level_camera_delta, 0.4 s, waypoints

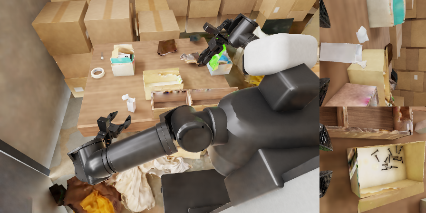R 241 649 839, -50 87 -1, -2 0 100, 30. L -214 810 580, 31 20 93, 95 0 -32, 75. Camera 1687, 0 79 62, 100 0 0

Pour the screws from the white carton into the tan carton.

done
